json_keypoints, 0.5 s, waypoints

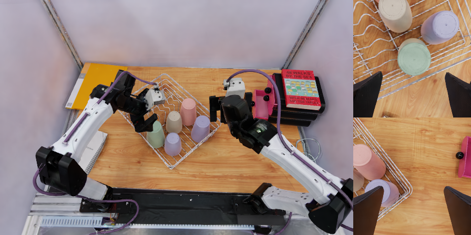R 302 -164 273, 90 4 -44, 8 -99 8, 85. L 281 132 218, 17 -62 -77, -96 -28 2, 85. Camera -167 9 974, 52 2 -86, 1 -100 -1
{"right": {"points": [194.6, -168.8, 326.1, 297.9, -111.8, 269.1, 306.3, -216.6, 277.0]}, "left": {"points": [261.0, 206.1, 310.6, 230.8, 117.2, 219.2, 331.8, 147.2, 217.4]}}

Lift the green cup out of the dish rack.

{"right": {"points": [194.6, -168.8, 326.2, 298.0, -111.8, 269.2, 306.4, -216.6, 277.1]}, "left": {"points": [260.6, 187.4, 224.8, 231.2, 99.2, 132.5, 332.1, 129.6, 131.5]}}
